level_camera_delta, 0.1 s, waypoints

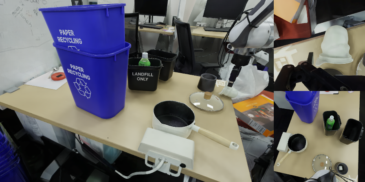R 522 389 707, 2 100 0, -62 1 -79, 88. Camera 468, 1 54 84, 100 -2 0

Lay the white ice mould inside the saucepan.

R500544499500501501495
